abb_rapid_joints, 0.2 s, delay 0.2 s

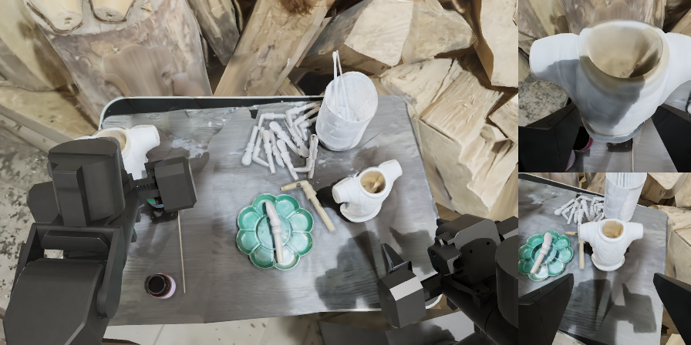R joints 13 26 35 -54 2 2, 183 -196 146, 70 12 -71, 17 -99 0, 76. L joints -16 76 52 -22 -10 -10, 363 156 144, 71 -3 -71, -4 -100 0, 58. Camera 148 27 671, 31 -9 -95, -24 -97 1
T_ROB_R: MoveAbsJ [13.0,26.1,34.9,-53.8,2.3,2.1], vmax, fine, tool0;
T_ROB_R: g_MoveTo 76.4;
T_ROB_L: MoveAbsJ [-16.3,76.1,52.2,-22.0,-9.7,-10.0], vmax, fine, tool0;
T_ROB_L: g_MoveTo 58.1;

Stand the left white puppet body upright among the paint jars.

T_ROB_R: g_MoveTo 76.2;
T_ROB_L: MoveAbsJ [-19.3,57.3,32.7,-21.4,-10.2,-10.6], vmax, fine, tool0;
T_ROB_L: g_MoveTo 18.1;
